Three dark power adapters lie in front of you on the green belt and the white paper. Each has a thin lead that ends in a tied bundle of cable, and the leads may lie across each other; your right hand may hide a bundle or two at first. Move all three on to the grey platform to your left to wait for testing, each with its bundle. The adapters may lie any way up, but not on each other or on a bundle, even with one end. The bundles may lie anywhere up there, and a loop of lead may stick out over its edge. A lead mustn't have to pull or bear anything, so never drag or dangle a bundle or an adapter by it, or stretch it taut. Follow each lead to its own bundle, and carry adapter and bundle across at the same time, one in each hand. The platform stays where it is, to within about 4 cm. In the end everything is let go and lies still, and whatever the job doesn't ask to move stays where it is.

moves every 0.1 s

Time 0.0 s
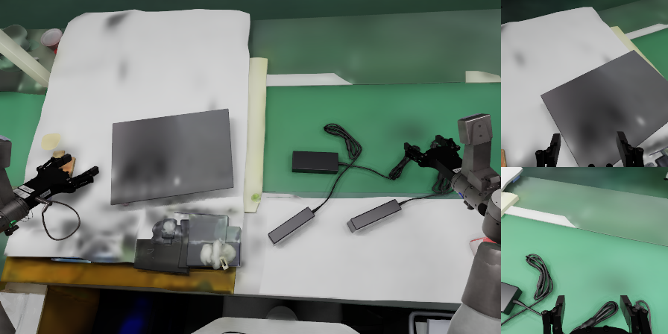C568 R587679330483557580598499522070e581672204 L392649312533558574591500459071e388650195

R508503493498504500500
R516506486497508500500
R519508483497510500500
R518509483496510501500
R518510483496509501500
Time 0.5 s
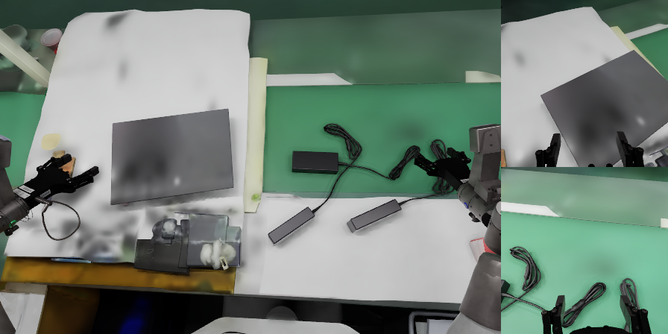C568 R595683323493561579600500508070e577673200 L392649312533558574591500459071e388650195

R519510484497509500500
R519512484496510500500
R517513484496510500500
R517513484497510500500
R516514484496510501500
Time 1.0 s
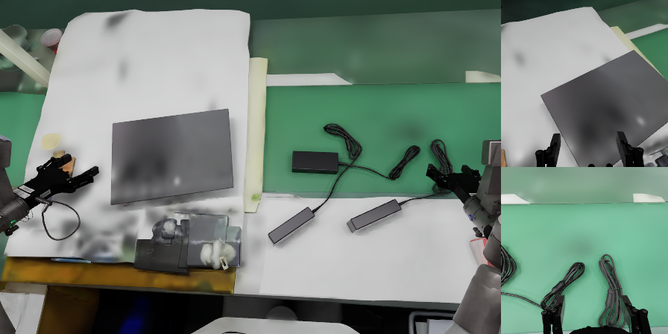C568 R604689315507566575600500491070e571674197 L392649312533558574591500459071e388650195

R516515485496510501500
R516515486497510500500
R509510491498506500500
R506510492498505501500
R509512492497506501500
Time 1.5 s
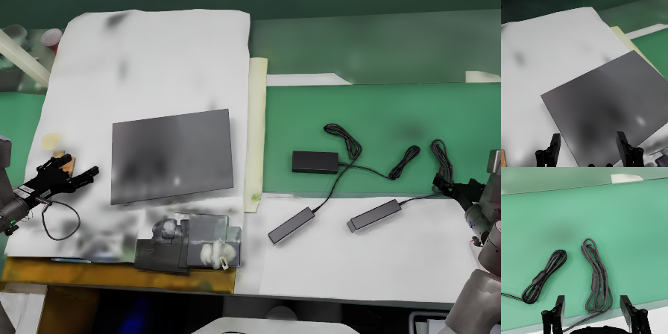C568 R610695310516569570598500478070e566675195 L392649312533558574591500459071e388650195

R509513491497506501500
R505507495499503500500
R503506497
R504508496
R504509495
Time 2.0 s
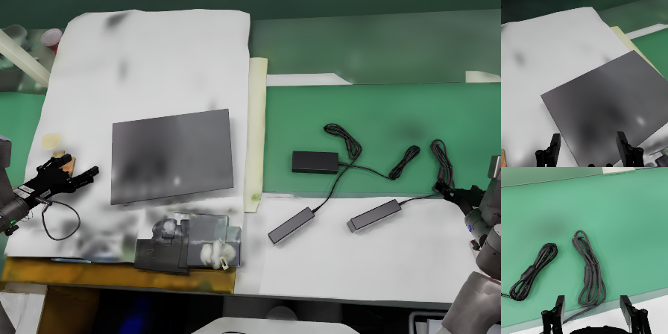C568 R612698307518570569597500474070e564675195 L392649312533558574591500459071e388650195

R503508496
R503507497
R503507497
R503507496
R501505497
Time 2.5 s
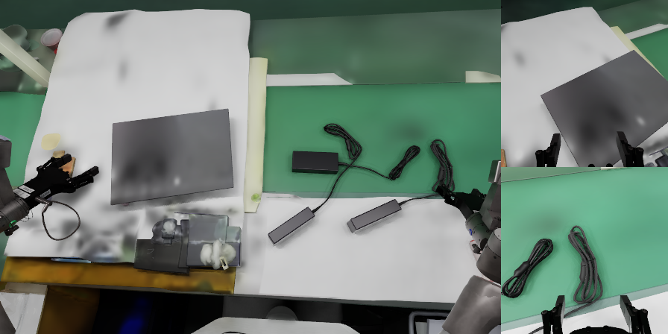C568 R614701306518570568597500474070e563675193 L392649312533558574591500459071e388650195

R500503499
hold
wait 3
L501501501e500501500
L504502503500500499500e501502502
L508505507501500497500e502505504
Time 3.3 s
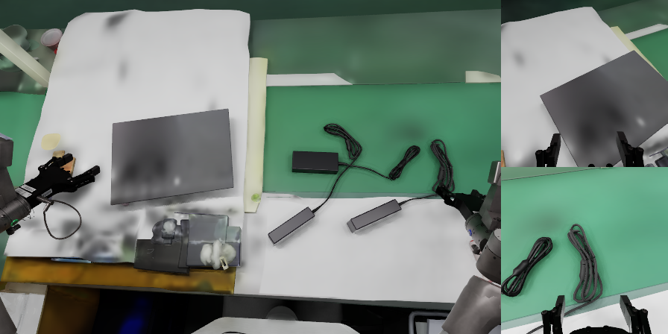C568 R614702306518571568597500474070e563674193 L393650313534558574591500459071e388651195

L513507510501501495500e504507505
L517510513501502493500e505509508
L522511517502501492500e507511510
L527513520502501491500e509513512
L534513522501503490500e509514515
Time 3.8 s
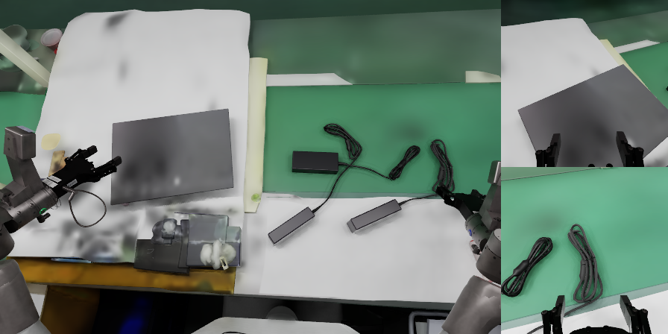C568 R614702306518571568597500474070e563674193 L404655321543551575589489457071e392656200

L540513524501503489500e510515518
L546512526501503489500e512516519
L554512526501504488500e513516522
L561509526501505488500e514515524
L568508526500506488500e515514527
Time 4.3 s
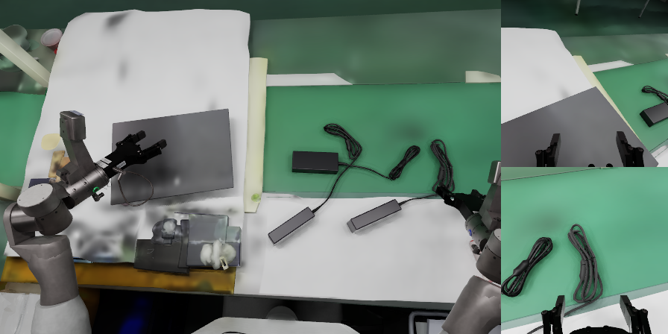C568 R614702306518571568597500474070e563674193 L430661333556541572583471452071e398663210

L574505524499508488500e515513531
L581502521499509489500e517512533
L586499517498509490500e518510534
L592497511497510491500e519508536
L595495505497512493500e519505537
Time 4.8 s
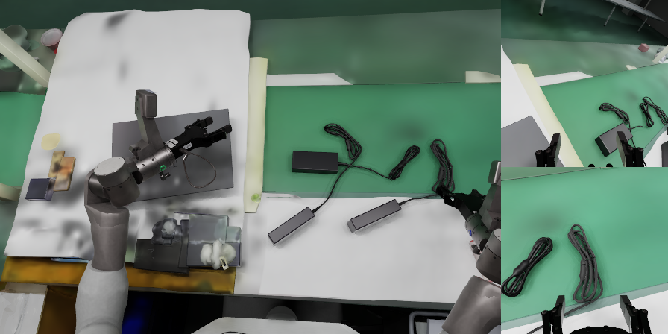C568 R614702306518571568597500474070e563674193 L472662340572532561568455442071e407668226

L598494498497513495500e519503538
L597494490497513498500e520500538
L596496481497514500500e520497538
L593497473498514502500e520494537
L588501467498514505500e520492537
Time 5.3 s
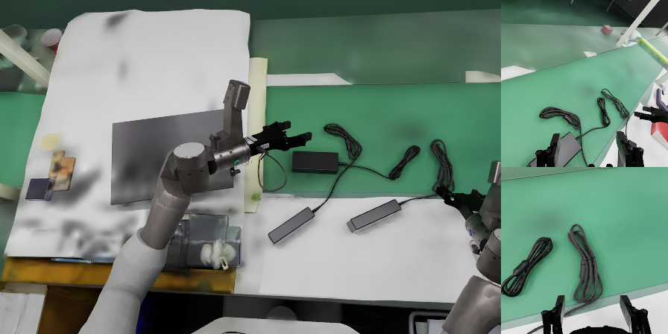C568 R614702306518571568597500474070e563674193 L518661331584535541554451432071e417667244

L581505461499514508500e521489537
L572510457500514510500e520487535
L563515454501514512500e519485534
L553519454502513514500e519483532
L542523456503511515500e518482530
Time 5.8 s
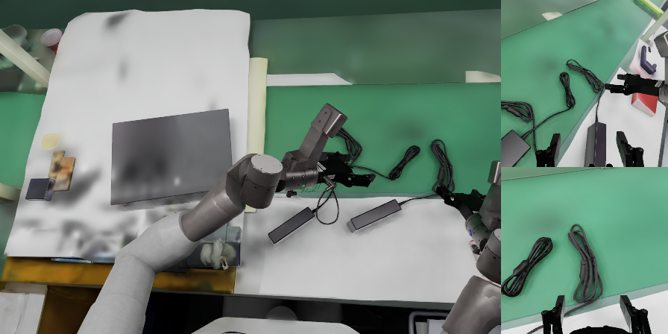C568 R614702306518571568597500474070e563674193 L549669308582552523547461421071e427661260

L532527459504510516500e517481527
L523530463505510516500e516481524
L514530468506509516500e515481522
L506530474506507516500e513481519
L501529479507506515500e513482517
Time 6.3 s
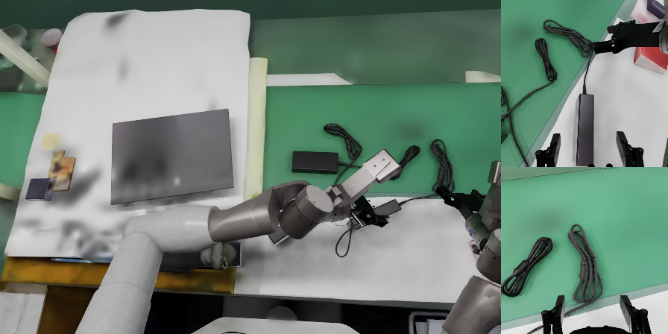C568 R614702306518571568597500474070e563674193 L557684291567572518543482412071e435652271

L498526485507505514500e511483515
L495524489506504512500e510485512
L494519493506504510500e508487510
L493516495505503509500e506490507
L494511497503502506500e505493505
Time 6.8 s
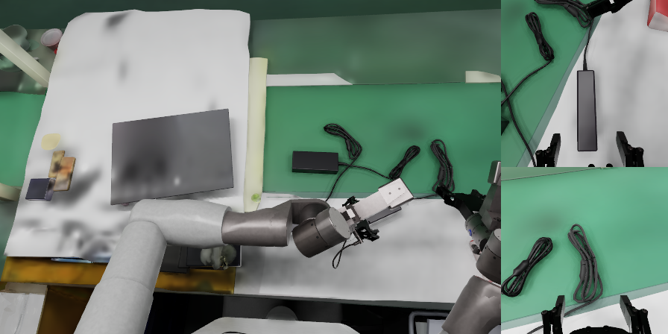C568 R614702306518571568597500474070e563674193 L554694287555581522539498408071e439646276

L497506498502501504500e503495503
L498503500e502498502
hold
hold
hold
hold
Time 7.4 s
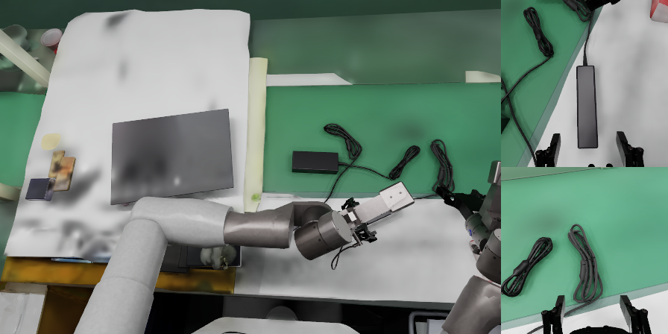C568 R614702306518571568597500474070e564675193 L553695286553582522539500408071e440645277

R501503505500499500490 L503503502500500500489
R502505509500498500490 L506506503500500500489
R503506512500497500493 L507508503500500500493
R504506513500497500500 L507508502e506493505
R504507513500497500500 L507509502e506492505
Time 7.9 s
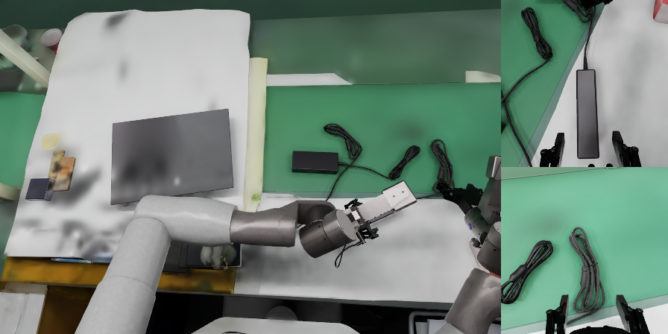C568 R615705310515571569598501478061e567675196 L556698288553582523539500408061e442644277

R503506513500496500500 L506508503
R503506512500496499500 L506508503
R504507512500497499500 L507508502
R503508512499497500500 L506509502
R503507511499497500500 L506509501
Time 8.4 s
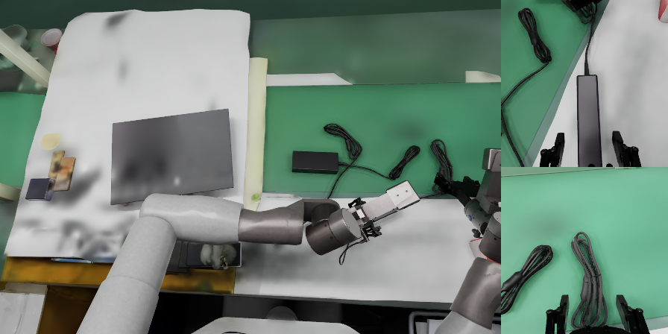C568 R616709316511571569599500483061e571675200 L559702289553582523539501408061e445643278

R502503507 L503507500
R501504506 L503506500
R501506508500499500500 L504506501
R502506507 L504506500
R502505506 L504506500
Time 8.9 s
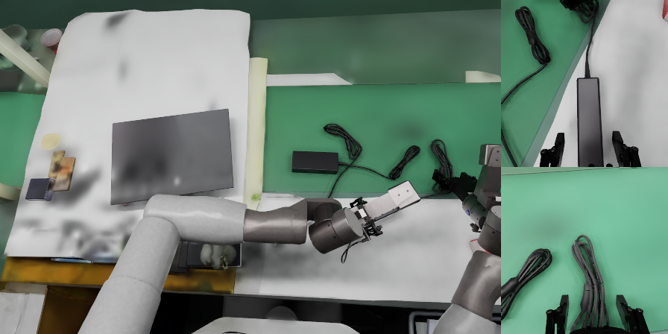C568 R617711320510571570599501485061e573675203 L561705290553582523539501408061e447643277

R502505506 L504506500
R502505506 L504506500
R502504505 L503505499
R502503504 L503504499
R502503504 L503504499
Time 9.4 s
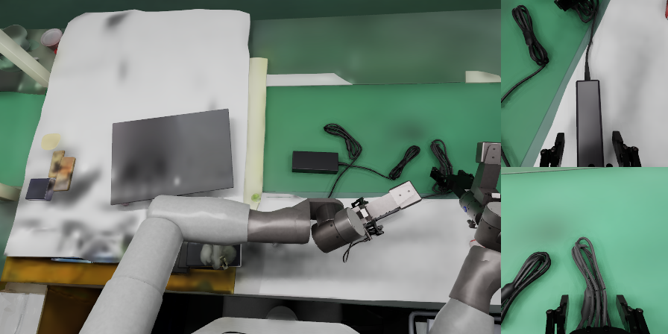C568 R617714322510571570599501485061e573675206 L562707291553582523539501408061e448643277

R502503503 L503504500
R502503503 L502504500
R502503503 L502503499
R502502503 L502503499
R502501502 L502502499
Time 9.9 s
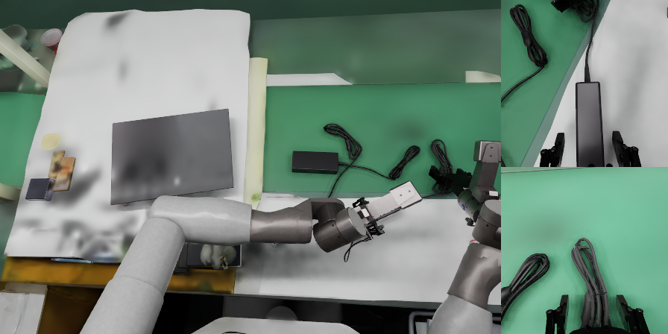C568 R617715324510571570599501485061e573675207 L563709291553582523539501408061e449644276

R502501502 L502502499
R502502503 L503503499e501506496
R502502503 L503503499e501507496
R502502503 L502503499
R502502503 L502503499
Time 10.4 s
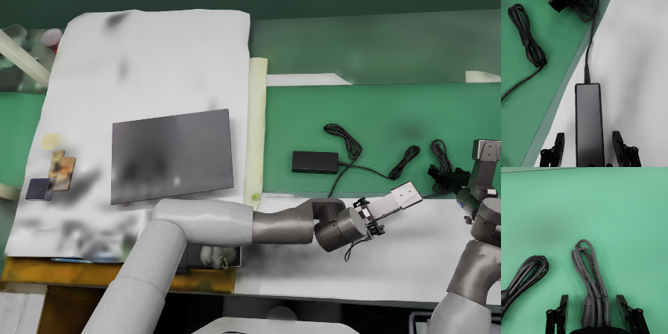C568 R617717325510571570599501485061e573675208 L564710291553582523539501408061e450645275

R502503503 L502503500
R502502503 L503503499
R502501502500499499460 L502502499499500499460
R502500501500499499460 L501501498499500499460
R502500499500500499460 L500501499500500500460
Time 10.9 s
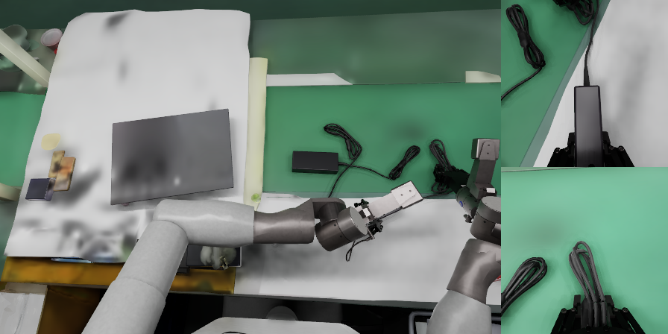C568 R618717326510571570599500486029e573675209 L564711291553582522539500408032e451645275

R501500499500500500470 L499501499500500500470
R501500499500500500472 L499501499500500500469
R501500499500500500472 L499501500500500500469
R501500500500500500472 L500501500
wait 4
R499492499 L501492500
R497484499 L502484500
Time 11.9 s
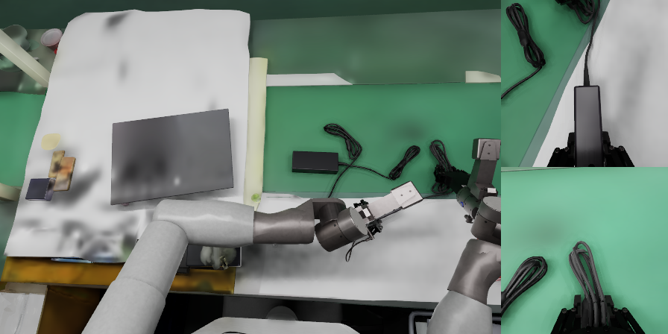C568 R618716325510571569599501486029e574675209 L564710291552582522539500408032e451645275

R494470499 L505470502
R493462499 L509458504
R496474501 L509468503
R498490502 L507484501
L503495501
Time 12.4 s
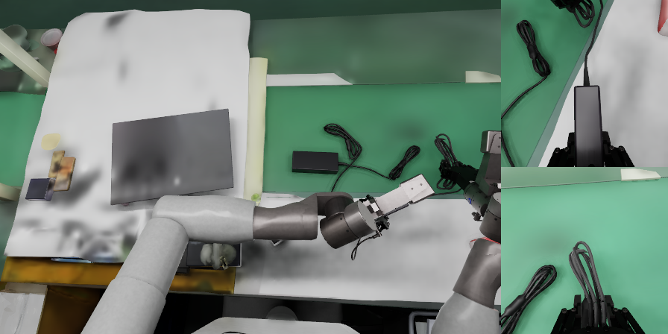C568 R616706325510571570599501486029e575675208 L565700291552582522539500408032e451643277

R498499501 L503495501
R498499501 L503495501
L503495501
L502497501
L501498500
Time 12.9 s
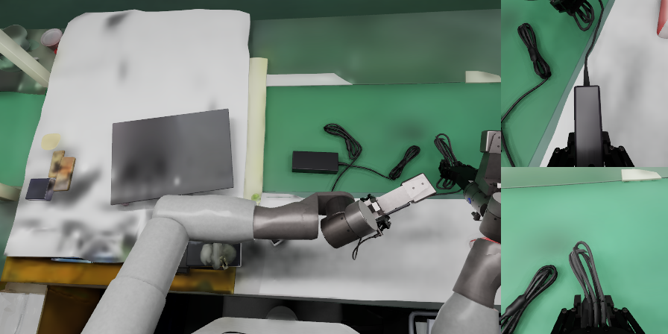C568 R616706325510571570599500486029e575674208 L566699292553582522539500408032e451642277

hold
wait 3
R489487499500493500490 L494487502
R478474498500486500490 L487474503500501500490
R478472498500484498490 L484472505
R480480498500485498490 L483479505500501500490e482479512
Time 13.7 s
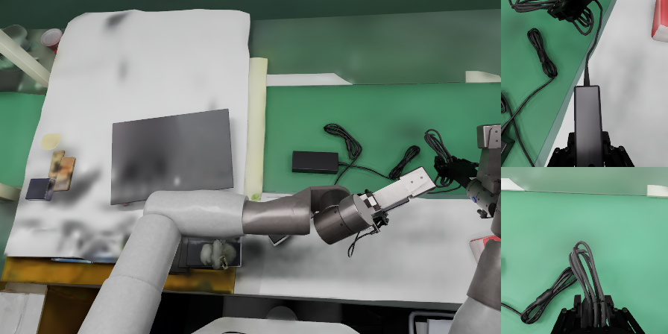C568 R607697325497571571600501504029e583672206 L562691292554582521538499407032e447640279

R479484498500486499490 L482483503e481476513
R479483498500486499490 L480483506502501501490
R483487499500488499490 L484488504
R488491499500490499490 L488491503
R489493498500491500490 L489493503500501500490e489482507
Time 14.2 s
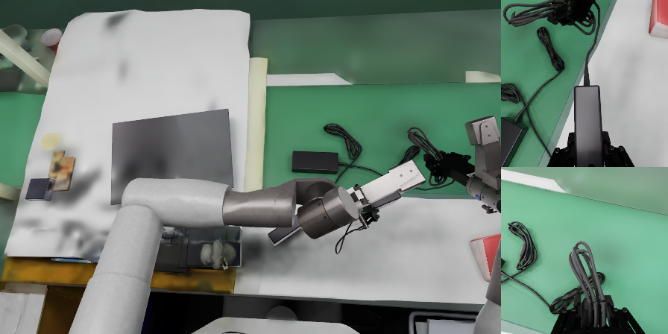C568 R597690325482571569597500525029e592668205 L555684293554582520536499407032e440633283

R489494498500492500490 L489493503e488479507
R493496499499494499490 L491496504
R492496499500494499490 L492497502
R490493500500493500490e507496503 L491496501
R488493499500492500490 L489494503500501501490e489485503
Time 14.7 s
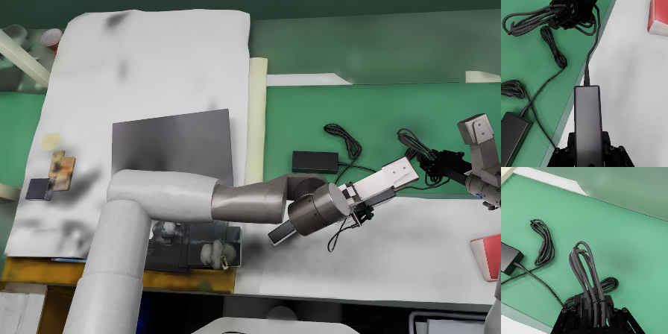C568 R592687324473571565593501537029e596665206 L551681293554582520535500406032e436627285

R489492500500491499490 L489493504e489482504
R493495500500494500490 L491495504
R493495500500495500490 L491496503
R490494499500493500490 L491495502
R488493499500491499490 L490494503
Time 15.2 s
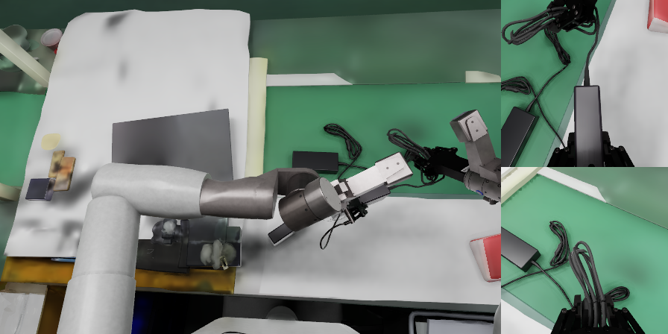C568 R586684324465571561587500549029e600662208 L547678294554582520534500406032e432622286

R489493500500492499490 L490493503500501500490e489486501
R493495500500495500490 L492495503e491485502
R492494500500494500490e513489502 L491496504
R490494499500492500490e516486503 L490496502
R491494499500492499490 L489494502
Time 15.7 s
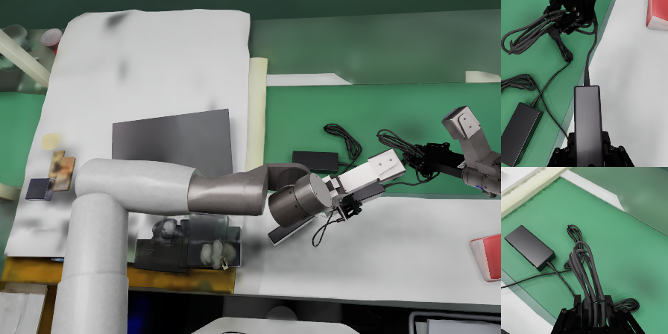C568 R580681324457571557580500560029e605658210 L543675295554582519533500406032e428617286

R490494499500492499490 L490493503
R492495500500494500490 L493495503e492487500
R492494500500494500490e513487504 L492495503500501500490e491486500
R490493499500493500490e515484505 L489495504
R491494499500492499490 L488494504
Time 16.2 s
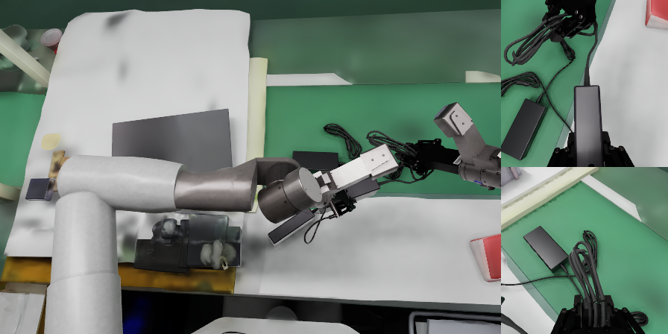C568 R574678324450570551572500570029e610653213 L539672296554582519532500405032e424613286

R490494499500492499490 L490493503
R493495500500495499490 L493495502
R493494500500495500490e511485506 L492495503e492487499
R490493499500493500490e513482508 L490494502500501500490e490485498
R492493499500492499490 L489493505
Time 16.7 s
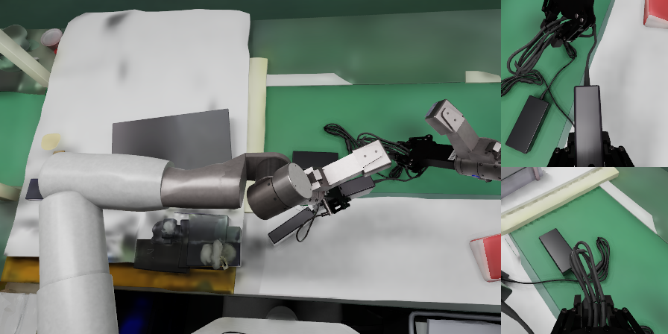C568 R568675323445571544562500578029e615647216 L536668297555582518531500405032e420609285

R490493499500492499490 L489494504
R493494501500494500490 L492496503
R493494501500494500490e509484508 L492495503
R491493500500493500490e510481509 L490494503e491487497
R492493499500492498490 L489493504500501500490e489485496
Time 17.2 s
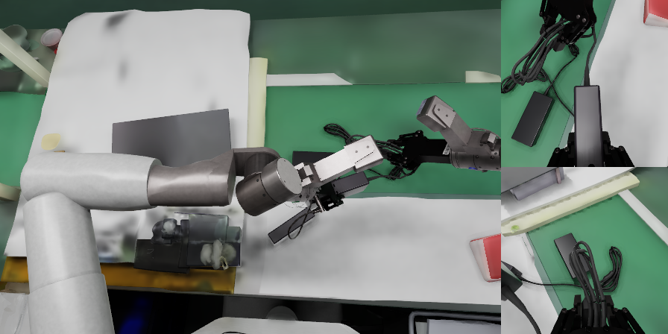C568 R563672323439571536551501586029e618642221 L532665297555582517530500405032e416605284

R490492499500492499490 L488493505
R494494501501495500490 L491496504
R493494501501495500490e506487508 L492496503
R490494499500493500490e506484511 L490494502
R491492500500492499490 L489492504e490487495
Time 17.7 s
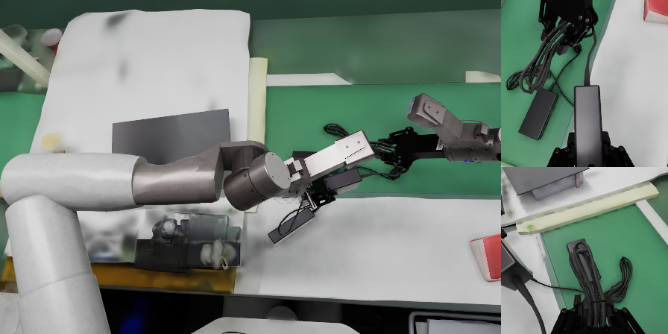C568 R557669322435571528540500592029e619637226 L528662298555582517530500404032e412602282

R490491501500492500490 L489492504500500500490e490485494
R493493502500495500490 L491496504
R487490501500493500490e502488513 L486493505500500501490
R480486499500489500490e500485520 L481489504
R478483499501487500490 L478483507500501500490
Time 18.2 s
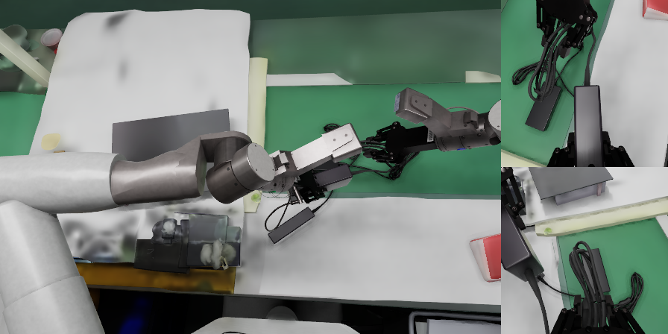C568 R549665321432571516525501597029e618634235 L522658299555582516528500404032e406597279

R476482500501487500490 L478483506e479484484
R466477501501493500490 L467477506501501499490e471480476
R458470503e492489524 L455472507
R453466501e491486525 L450470507500500500490
R455467500 L452468506500501500490
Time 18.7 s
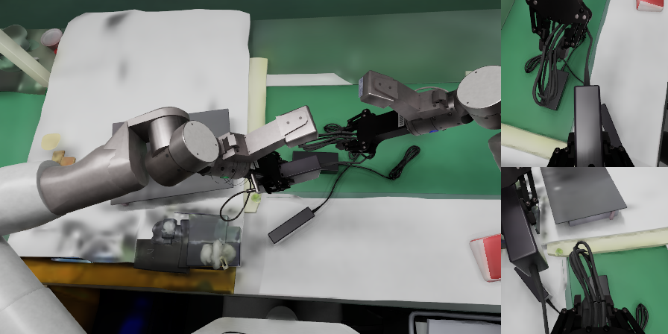C568 R531652322431571511517501599029e614630247 L503645301556582513523500403032e391591267

R462472500 L461473506e475487467
R469478501 L469478506501500499490e482485472
R479489501e496487512 L476491504
R483497501e500487507 L480499504
R489503501 L483503501
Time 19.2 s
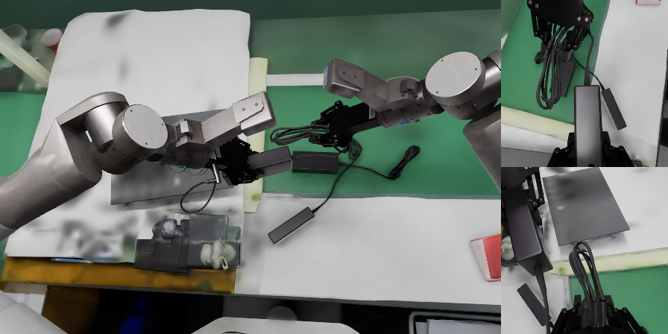C568 R518646322431571511516500599029e610627255 L490639303556582513522501402032e382588255

R490502501 L486503501499500500490e494496488
R487502500 L486503502e495494489
R486503500e497495505 L484504503
R486504500e498494505 L483504503
R489503500 L486504502499500500490
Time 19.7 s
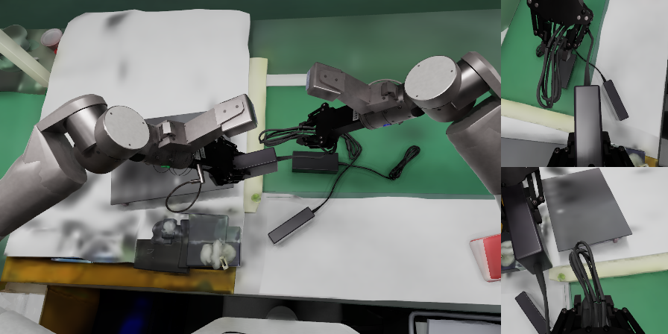C568 R511648322431571511516500599029e607626257 L484641303556582513521501402032e379588250

R488503500 L487505501
R487504500 L485505502
R486505499 L484505502500500499490
R488505500 L487505502
R488505500e496499505 L486505501e496499490
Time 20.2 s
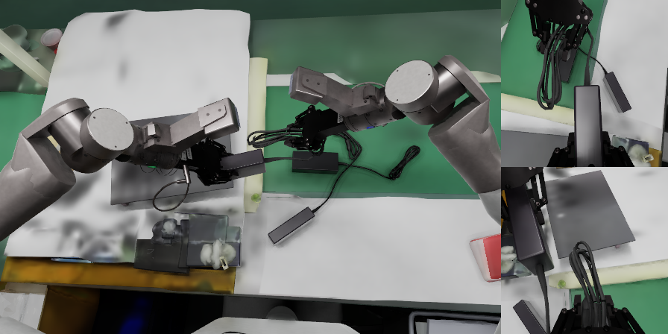C568 R505649322431571511516500599029e604627260 L478643304556582512519501402032e376590246

R487506501e495499505 L485505501e496499490
R487505500 L484506502499500500490
R488504500 L487505501
R488505500 L486505502
R487506501 L485505502
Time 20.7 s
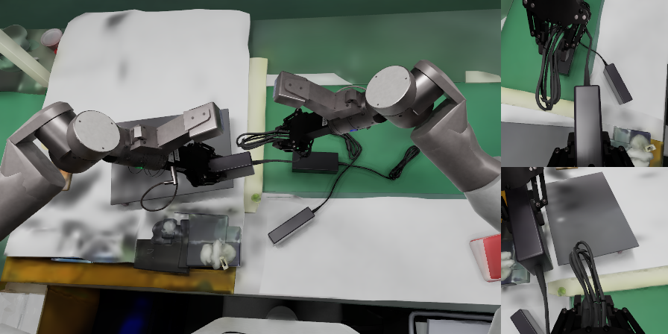C568 R499652323431571512516500599029e601628263 L471646304556582511518501402032e374591241

R487506500 L484506502499500500490
R489505500 L486505502
R489506500 L486505502
R487507501 L485506502
R486507500 L485506502
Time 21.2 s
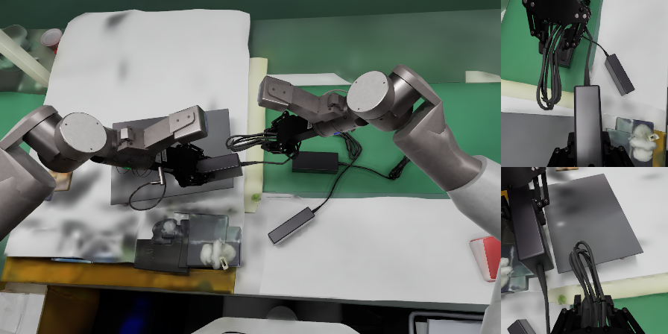C568 R492654323431571512516500599029e597630265 L465648305556582510517501401032e372593238

R488506500 L487506501499500499490
R489506501 L486506501
R488507501 L485506501
R487507500e493499505 L485507502
R488506500e494498504 L487506501500500499490
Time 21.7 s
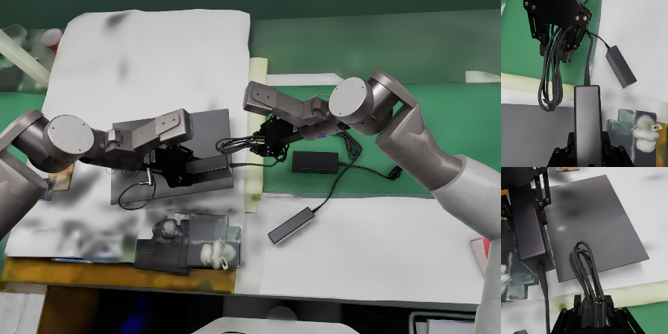C568 R486657323431571511516500599029e593631267 L459651306556582510515501401032e371596234

R489505501 L486507501
R487505501 L485507500
R486506500 L484508501
R489506500 L487507501498500500490
R489507500 L487507501
